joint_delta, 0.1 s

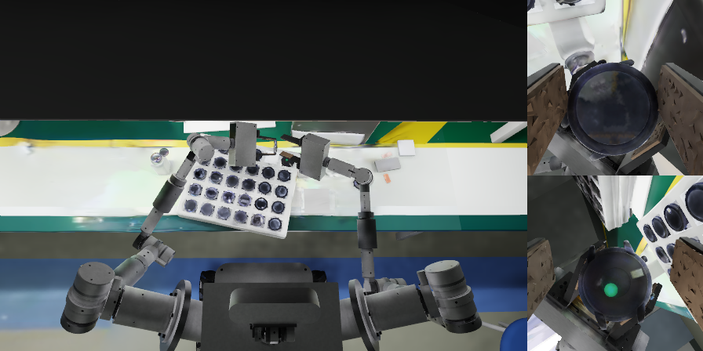R joints 111 -117 -71 -87 59 64 48, 528 -66 200, 49 82 -30, -53 1 -85, 64. L joints 48 113 -83 -82 -45 70 -115, 526 -16 198, 18 -82 -55, 93 -4 36, 47. Camera 13 31 1369, 32 -2 -95, 0 -100 2

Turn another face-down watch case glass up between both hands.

R477536518483538528494499 L492482525501503496580488
